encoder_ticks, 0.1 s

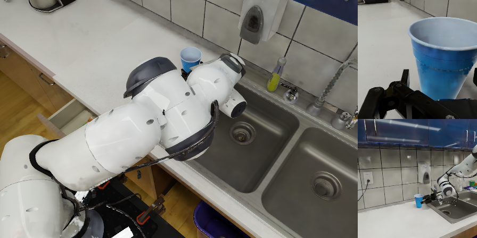R joints -32 62 34 -92 72 134 33, 726 142 249, 39 88 -28, 91 -41 1, 87. Camera 37 -351 1098, 44 36 -83, 63 -78 0
1680,2757,2440,1000,2863,3574,2428,87

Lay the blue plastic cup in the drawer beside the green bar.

1692,2786,2444,1030,2879,3581,2429,88
